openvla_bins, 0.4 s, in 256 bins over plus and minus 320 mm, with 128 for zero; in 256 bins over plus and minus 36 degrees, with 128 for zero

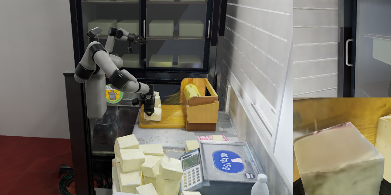R 20 90 1960, 3 68 73, 6 -73 68, 62. L -13 -412 2190, 93 19 32, -24 -33 91, 89. Camera 857, 0 -94 -34

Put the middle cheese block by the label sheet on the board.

128 131 129 128 128 128 125 128 128 128 128 128 128 252
